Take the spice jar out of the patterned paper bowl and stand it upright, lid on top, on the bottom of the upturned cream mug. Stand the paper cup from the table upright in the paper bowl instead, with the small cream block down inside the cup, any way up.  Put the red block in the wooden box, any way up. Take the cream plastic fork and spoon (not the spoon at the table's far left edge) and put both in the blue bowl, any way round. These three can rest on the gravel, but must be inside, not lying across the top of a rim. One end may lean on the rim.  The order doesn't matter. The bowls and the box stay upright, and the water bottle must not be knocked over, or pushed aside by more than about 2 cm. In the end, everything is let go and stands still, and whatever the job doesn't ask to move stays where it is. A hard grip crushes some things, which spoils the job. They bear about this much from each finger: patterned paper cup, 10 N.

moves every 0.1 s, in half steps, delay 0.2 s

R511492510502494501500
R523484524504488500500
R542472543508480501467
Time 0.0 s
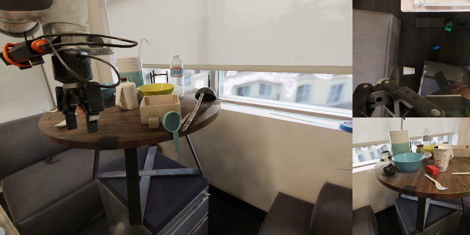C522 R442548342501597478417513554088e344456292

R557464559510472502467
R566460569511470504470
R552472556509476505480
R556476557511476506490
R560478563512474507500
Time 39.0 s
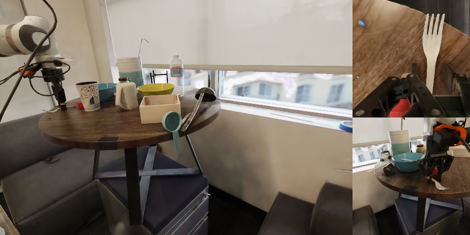C522 R370561437500600500435500576038e365448328

R500500500500500500474
R500500500500500500484
R500500500500500500489
R500500500500500500489
R500488500500496500489
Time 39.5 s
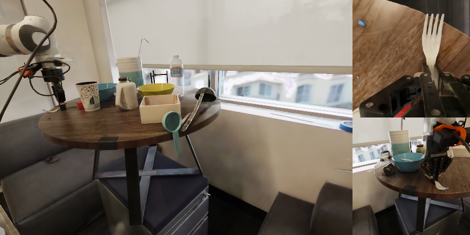C522 R370561437500600500435500576011e365448327

R500474500500494500490
R502446501500480500490
R502420501500466500490
R506398500498452499490
R510388502497446501490
R518394509497442501490
R526404516497440503490
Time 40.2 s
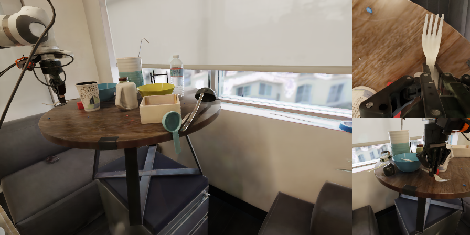C522 R370552440501600501425500566011e364447325

R536422530495438502490
R542438541495438502490
R551460557493440502490
R555480570492442504490
R547494562492454504490
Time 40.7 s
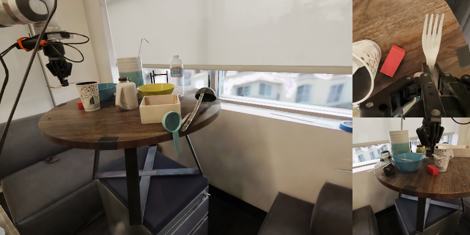C522 R376536445502600503407500536011e365447325

R550502567492456504490
R553502571492454504490
R549498563493458502490
R552498566493456502490
R555496570493454502490
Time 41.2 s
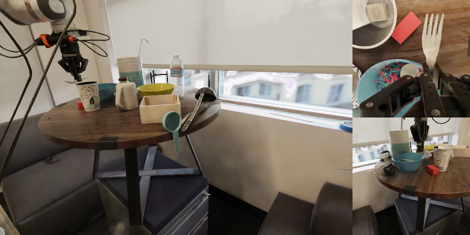C522 R386534456501600503400501509011e370449336

R549496563493458502490
R552510566492456504490
R552520566493456502490
R545524557493462502490
R532536540493472502490
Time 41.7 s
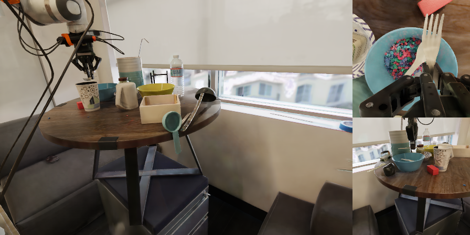C522 R395534468501600503401502485011e375453348

R519542524495482502490
R510542514495486502490
R507538511497488501490
R507526511499490502490
R507522509500492500490
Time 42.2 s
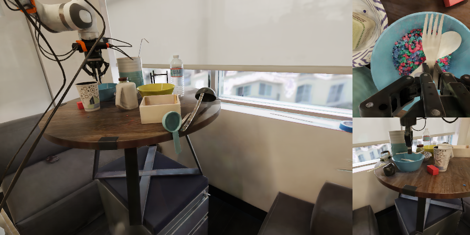C522 R400542474500600500404500473011e379457356

R506520507500492500490
R506522507500492500490
R505524504500492500490
R506526502500494500490
R504524501500494500490
